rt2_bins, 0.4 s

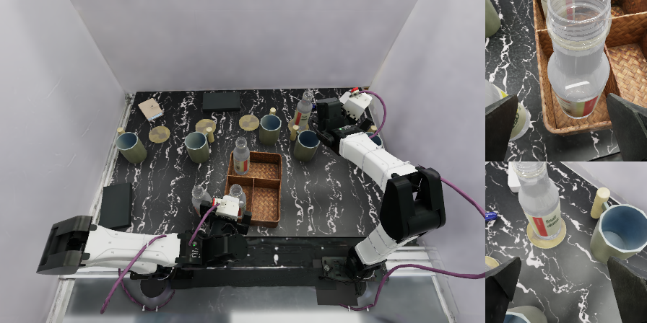R 444 -307 181, 65 -67 -35, -71 -70 1, 90. L 162 92 122, 95 -19 -26, -22 -97 -6, 91. Camera -98 44 853, 50 1 -86, 1 -100 -1

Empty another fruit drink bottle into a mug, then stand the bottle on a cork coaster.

0 128 128 128 128 128 128 0 137 125 125 127 129 128 0
